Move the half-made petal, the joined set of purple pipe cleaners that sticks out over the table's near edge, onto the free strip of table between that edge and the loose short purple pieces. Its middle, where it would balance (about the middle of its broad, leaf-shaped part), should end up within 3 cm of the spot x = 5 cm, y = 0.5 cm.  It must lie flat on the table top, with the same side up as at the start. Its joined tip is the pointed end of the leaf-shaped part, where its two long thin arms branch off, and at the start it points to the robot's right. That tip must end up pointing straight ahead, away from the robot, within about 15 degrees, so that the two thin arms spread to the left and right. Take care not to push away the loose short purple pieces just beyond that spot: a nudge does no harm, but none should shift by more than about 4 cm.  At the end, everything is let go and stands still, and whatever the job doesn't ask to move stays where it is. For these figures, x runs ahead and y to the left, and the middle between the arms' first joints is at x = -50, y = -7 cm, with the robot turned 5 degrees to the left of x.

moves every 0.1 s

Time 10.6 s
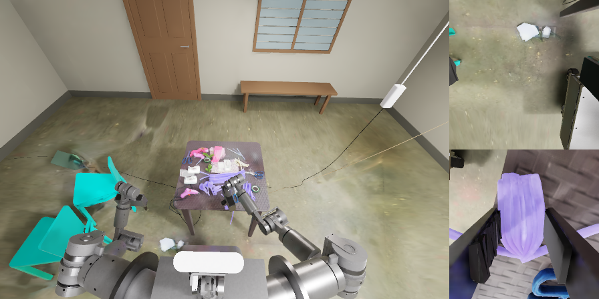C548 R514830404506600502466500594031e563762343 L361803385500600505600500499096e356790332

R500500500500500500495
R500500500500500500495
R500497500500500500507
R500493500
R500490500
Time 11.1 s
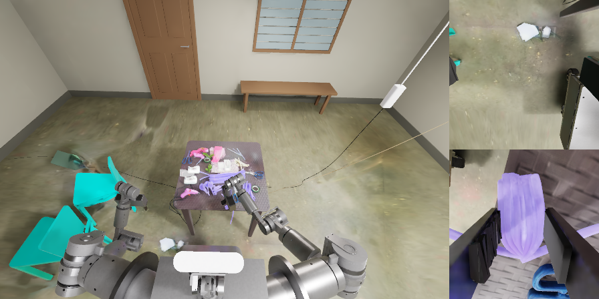C548 R514828404506600502466500594031e563762343 L361803385500600505600500499096e356790332

R500488500
R500487501
R500487501
R500493500
hold
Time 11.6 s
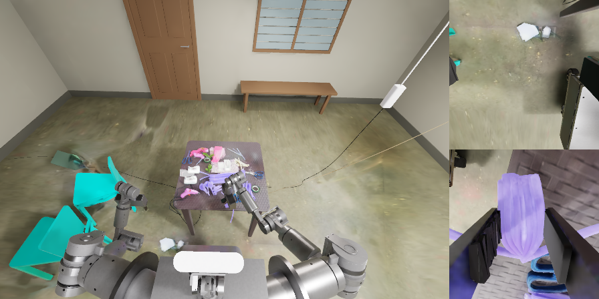C548 R514823404506600502466500594031e562761344 L361803385500600505600500499096e356790332

hold
hold
R497499501501496500500
R495499502501492500500
R493499502501489499500
R492498503502487499500
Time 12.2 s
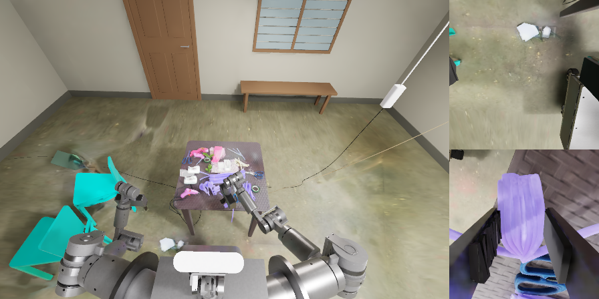C548 R512822405507600505453499588031e562760344 L361803385500600505600500499096e356790332

R491498504502487500500
R490499504502488500500
R489499504502488499500
R489499504503487499500
R489499504503487500500
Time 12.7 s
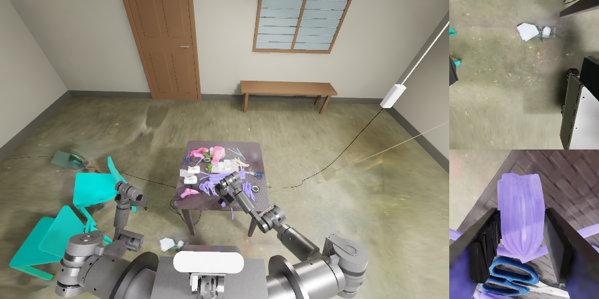C548 R506822407506599511433496574031e559758344 L361803385500600505600500499096e356790332

R488500503503488499500
R488500504503488498500
R487500505503487499500
R487499505503487499500
R488499504503487498500
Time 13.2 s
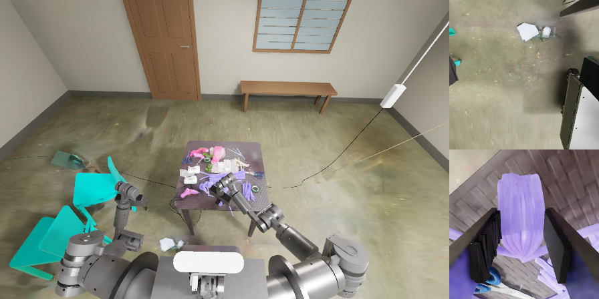C548 R499822410505598518417494555031e557755344 L361803385500600505600500499096e356790332

R488500504503487498500
R488501504503488498500
R489502504503488498500
R489503504503488497500
R489504503503488497500
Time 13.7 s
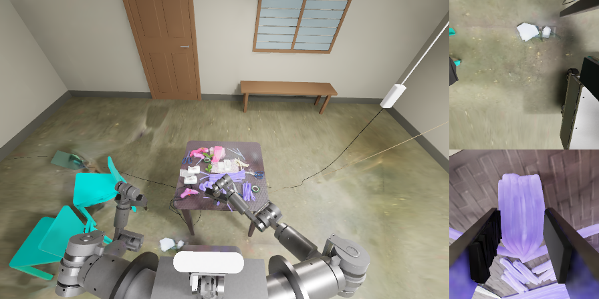C548 R493823412504597525406495533031e554752343 L361803385500600505600500499096e356790332

R490504503502487497500
R491506503502488497500
R491506503502488497500
R494505502501490498500
R496503501501494498507
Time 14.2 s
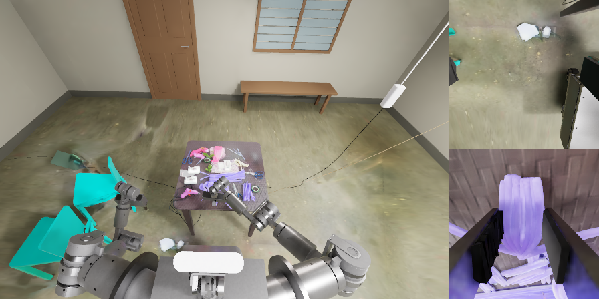C548 R489826414503596529401500512028e551749343 L361803385500600505600500499096e356790332

R498505500501497499500
R500505500500499500507
R501506500
R500503501500500500507
R500501500500500500523
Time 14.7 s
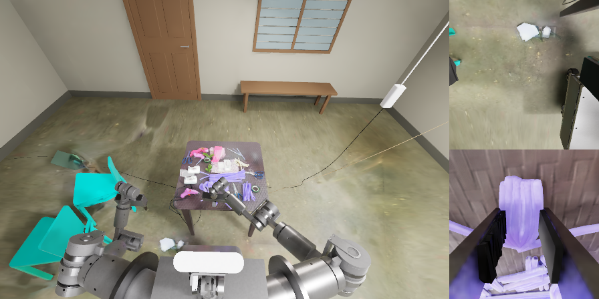C548 R489828414503596529401500510034e550748343 L361803385500600505600500499096e356790332

R500500500500500500524
R500500500500500500506
hold
hold
hold
R500496499
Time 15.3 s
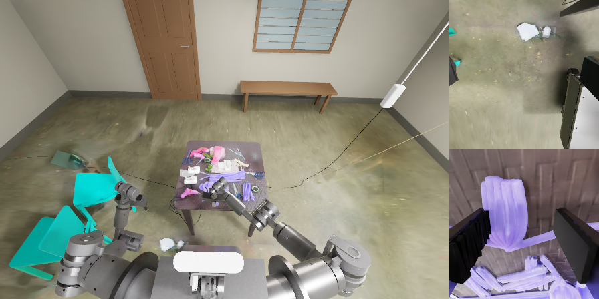C548 R489828414503596529401500510048e550748343 L361803385500600505600500499096e356790332

R500491498
R500489498
R499489498
R499487498500500500529
R500486498500500500529
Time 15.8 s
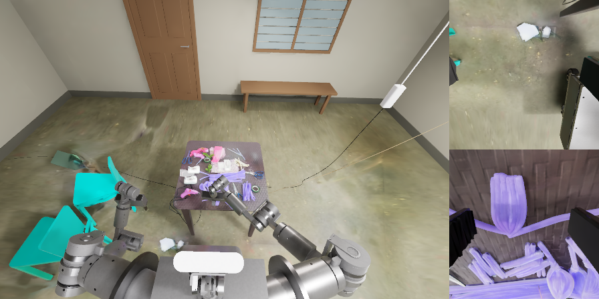C548 R488822413503596529401500510074e551750343 L361803385500600505600500499096e356790332

R500487498500500500506
R500487498
R499487499
R499490499
R500494500
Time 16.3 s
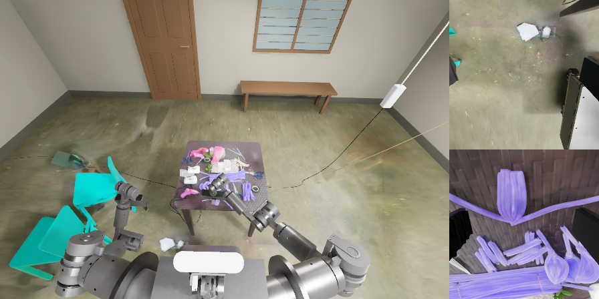C548 R488816412503596529401500510077e551750343 L361803385500600505600500499096e356790332

hold
hold
hold
hold
hold
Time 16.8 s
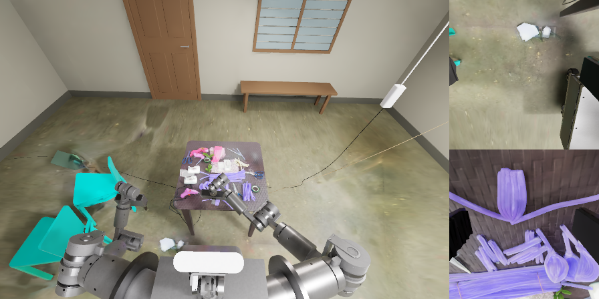C548 R488815412503596529401500510077e551750343 L361803385500600505600500499096e356790332

hold
hold
hold
hold
hold
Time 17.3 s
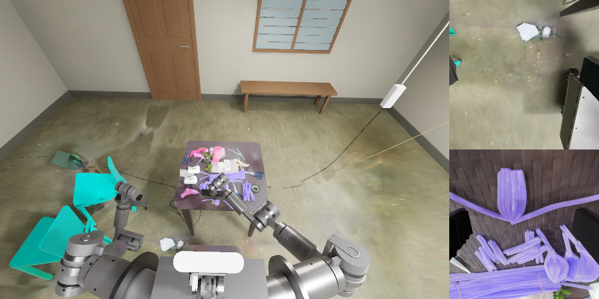C548 R488815412503596529401500510077e551750343 L361803385500600505600500499096e356790332

hold
hold
hold
hold
hold
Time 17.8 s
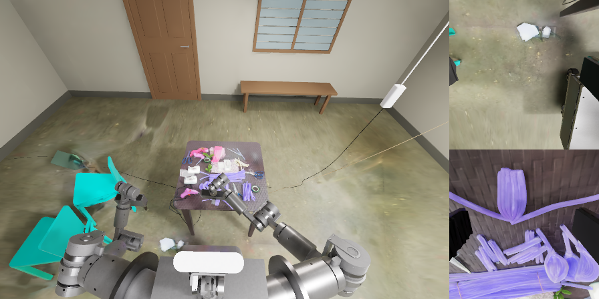C548 R488815412503596529401500510077e551750343 L361803385500600505600500499096e356790332

done
